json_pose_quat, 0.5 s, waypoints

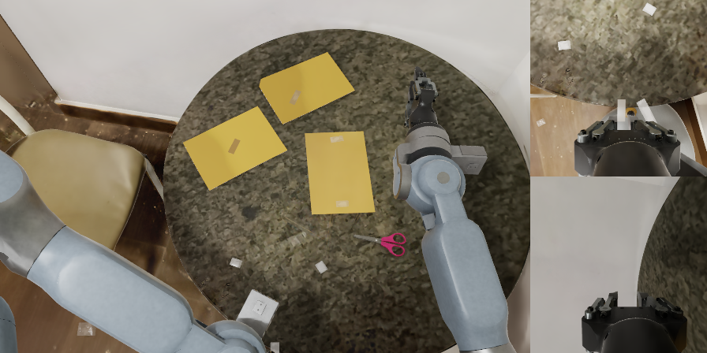R 746 -254 119, 95 -3 -31, -31 1 -95, 33. L 212 29 4, 12 -6 -99, -39 -92 1, 18. Camera 151 0 910, 41 3 -91, 8 -100 0
{"right": {"position": [0.746, -0.254, 0.119], "rotation": [0.409, -0.562, 0.583, -0.421], "gripper": 0.033}, "left": {"position": [0.212, 0.029, 0.004], "rotation": [0.018, 0.978, -0.197, 0.062], "gripper": 0.018}}

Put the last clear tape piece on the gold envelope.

{"right": {"gripper": 0.034}, "left": {"position": [0.218, 0.027, 0.021], "rotation": [0.019, 0.978, -0.198, 0.070], "gripper": 0.000}}
